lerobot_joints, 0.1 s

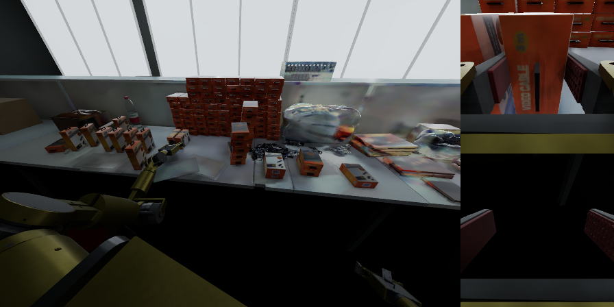R joints -102 90 -104 101 -19 -44 -158, 560 -431 -223, 74 -2 -67, -2 -100 0, 83. L joints -121 -76 68 -63 -32 17 31, 771 793 57, 95 28 -14, 29 -96 1, 46. Torso joints 54. Base. Head 25 33. Camera 50 25 587, 76 36 -55, 42 -91 -1
{"right_j1.pos": -101.9, "right_j2.pos": 90.0, "right_j3.pos": -104.3, "right_j4.pos": 101.4, "right_j5.pos": -19.3, "right_j6.pos": -44.1, "right_j7.pos": -157.7, "right_grip.pos": 100, "left_j1.pos": -120.6, "left_j2.pos": -75.9, "left_j3.pos": 68.4, "left_j4.pos": -63.2, "left_j5.pos": -32.2, "left_j6.pos": 17.0, "left_j7.pos": 31.4, "left_grip.pos": 55, "t1.pos": 54.0, "forward.pos": 0.0, "left.pos": 0.0, "turn_left.pos": 0.0, "pan.pos": 25.0, "tilt.pos": 32.9}

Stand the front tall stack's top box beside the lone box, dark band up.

{"right_j1.pos": -101.9, "right_j2.pos": 90.0, "right_j3.pos": -104.3, "right_j4.pos": 101.4, "right_j5.pos": -19.3, "right_j6.pos": -44.1, "right_j7.pos": -157.7, "right_grip.pos": 100, "left_j1.pos": -120.5, "left_j2.pos": -75.9, "left_j3.pos": 68.4, "left_j4.pos": -63.2, "left_j5.pos": -32.0, "left_j6.pos": 17.0, "left_j7.pos": 31.4, "left_grip.pos": 70, "t1.pos": 54.0, "forward.pos": 0.0, "left.pos": 0.0, "turn_left.pos": 0.0, "pan.pos": 24.9, "tilt.pos": 32.9}
